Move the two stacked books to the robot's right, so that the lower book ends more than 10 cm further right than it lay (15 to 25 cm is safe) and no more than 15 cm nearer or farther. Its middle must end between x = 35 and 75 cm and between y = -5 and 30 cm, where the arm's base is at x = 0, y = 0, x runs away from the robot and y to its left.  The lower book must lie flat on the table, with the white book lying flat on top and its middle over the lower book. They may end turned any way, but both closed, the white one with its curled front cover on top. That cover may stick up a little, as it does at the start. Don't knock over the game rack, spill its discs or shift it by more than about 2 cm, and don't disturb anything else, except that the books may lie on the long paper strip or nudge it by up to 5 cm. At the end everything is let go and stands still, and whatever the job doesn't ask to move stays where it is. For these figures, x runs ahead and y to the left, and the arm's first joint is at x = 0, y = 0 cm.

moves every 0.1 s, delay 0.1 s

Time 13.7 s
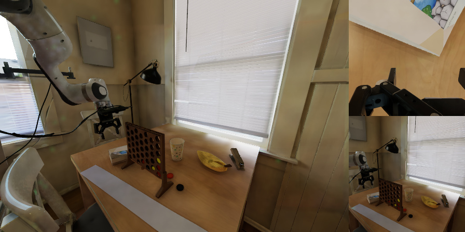C513 R405579421516599493445503416088e390447327

R498500488498499503500
R498500490498499503500
R498500491498499502500
R499498492
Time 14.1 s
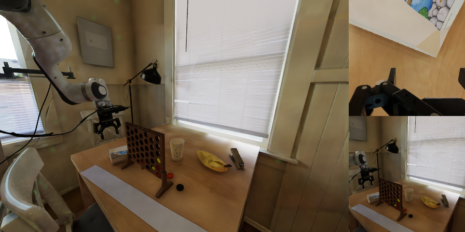C513 R405579419515599492445501416088e390446327

R499498494
R499497496
R500498498
hold
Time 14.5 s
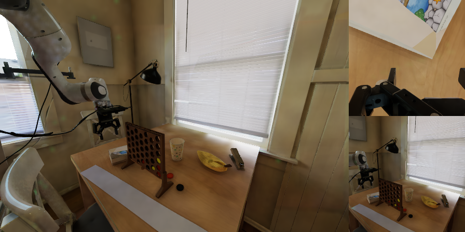C513 R404579418514599491446500416088e390446326

hold
hold
hold
hold
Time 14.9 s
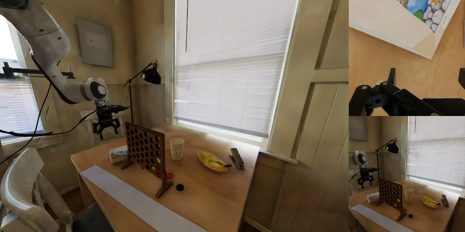C513 R404578417514599491446500416088e389446326

hold
hold
hold
hold
